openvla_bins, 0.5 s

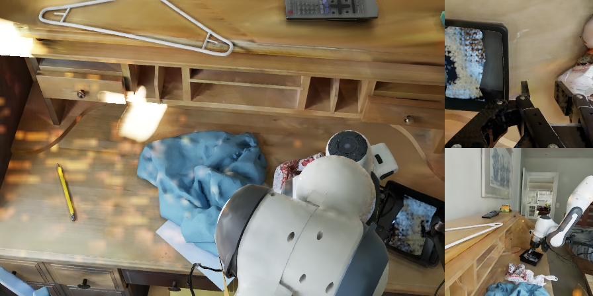R 304 116 1416, 25 35 90, -89 -27 35, 30. Camera 1352, 0 -56 -83

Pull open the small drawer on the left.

87 106 122 128 127 128 93
